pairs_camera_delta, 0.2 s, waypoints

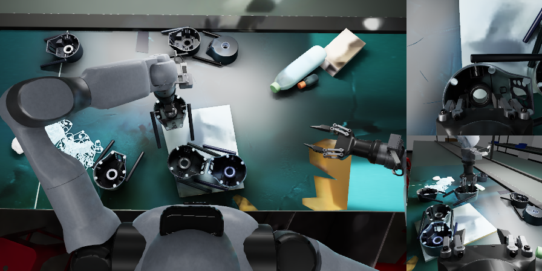R 332 2 931, -82 -24 51, 40 -89 22, 60. L -121 -89 1124, 0 31 95, 13 94 -31, 43. Camera 1156, 1 -31 -95

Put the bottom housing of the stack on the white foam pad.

R: position x=+0 y=+0 z=+0 grip=+1 | L: position x=+6 y=+2 z=-1 rotation rx=-0.1 ry=-0.9 rz=-0.8 grip=-43
